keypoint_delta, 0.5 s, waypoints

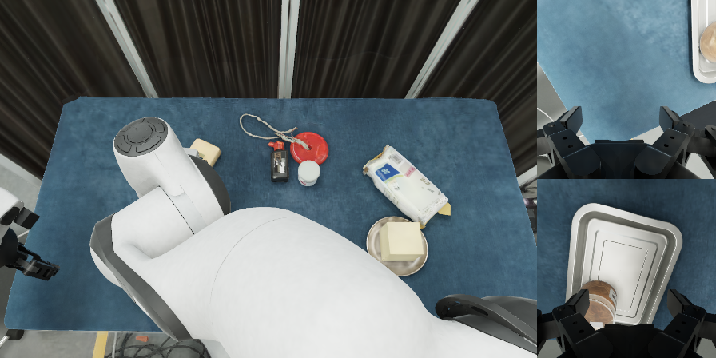R -171 734 177, -2 99 -14, 99 0 -10, 85. L -455 709 118, 0 100 0, 88 0 -47, 85. Camera 859, -1 93 37, 100 1 0

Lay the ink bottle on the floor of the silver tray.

R644533641523503514485503532 L500500499505501499497501503
